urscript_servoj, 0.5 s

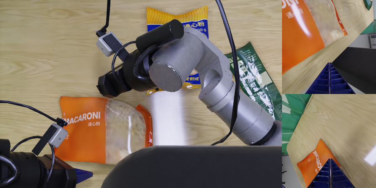R joints -39 -12 36 -90 -52 74 -78, 328 123 87, 5 66 -75, 60 -62 -51, 4. L joints 27 57 -11 -132 79 59 96, 112 147 81, 2 -68 -74, -35 -69 63, 3. Camera 142 22 870, 20 0 -98, -1 -100 0
servoj([-0.6855, -0.2092, 0.6258, -1.5745, -0.9058, 1.2861, -1.3600]) # right
rq_move(245) # right
servoj([0.4727, 0.9888, -0.1874, -2.3121, 1.3855, 1.0272, 1.6685]) # left
rq_move(247) # left

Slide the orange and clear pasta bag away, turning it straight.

servoj([-0.7504, -0.2293, 0.6984, -1.5193, -0.9337, 1.2214, -1.3503]) # right
rq_move(248) # right
servoj([0.4772, 0.9879, -0.1891, -2.3152, 1.3789, 1.0235, 1.6637]) # left
rq_move(246) # left
